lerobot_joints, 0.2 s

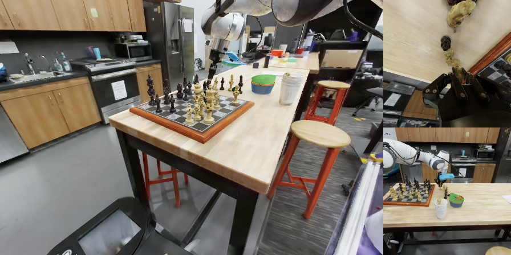R joints -8 53 -24 -59 37 114 -75, 765 -258 49, 20 16 -97, -62 79 1, 25. Camera 156 423 273, 65 -58 -49, -68 -74 -2
{"j1.pos": -8.4, "j2.pos": 52.9, "j3.pos": -24.3, "j4.pos": -59.4, "j5.pos": 36.9, "j6.pos": 114.5, "j7.pos": -75.2, "grip.pos": 28}

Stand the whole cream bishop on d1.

{"j1.pos": -8.1, "j2.pos": 51.5, "j3.pos": -24.7, "j4.pos": -60.6, "j5.pos": 36.6, "j6.pos": 114.2, "j7.pos": -75.3, "grip.pos": 0}
